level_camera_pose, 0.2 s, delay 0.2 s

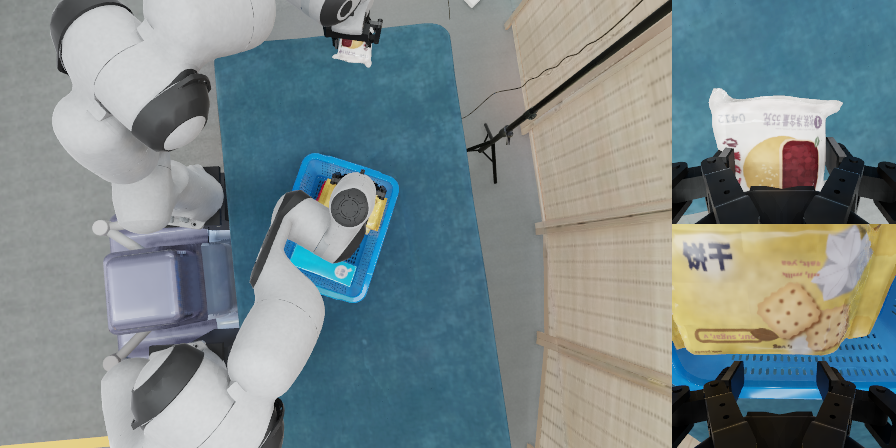R 63 1017 203, 12 93 34, -95 1 31, 60. L 39 943 535, 3 100 -9, -99 4 16, 66. Camera 1136, 0 100 9, 100 0 0
R516754301512593534405501531060 L510736384503600491401504516066

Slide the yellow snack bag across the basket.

R517763301510594532405500531060
